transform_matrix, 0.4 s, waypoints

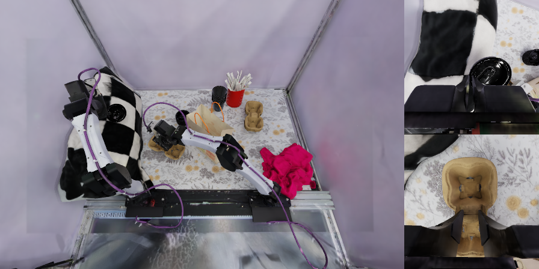R 288 233 57, 31 56 -77, 88 -47 1, 29. L 316 457 312, 67 23 -71, 32 -95 0, 7. Camera -184 4 957, 51 2 -86, 1 -100 -2
right matrix: 0.361 0.881 0.305 0.288 0.681 -0.473 0.559 0.233 0.637 0.006 -0.771 0.057; gripper: 0.029
left matrix: 0.671 0.325 0.667 0.316 0.229 -0.946 0.230 0.457 0.706 -0.002 -0.709 0.312; gripper: 0.007

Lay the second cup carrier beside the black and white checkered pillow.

right matrix: 0.362 0.880 0.307 0.288 0.681 -0.475 0.558 0.233 0.637 0.008 -0.771 0.072; gripper: 0.044
left matrix: 0.670 0.325 0.667 0.316 0.228 -0.946 0.231 0.457 0.706 -0.002 -0.708 0.312; gripper: 0.000
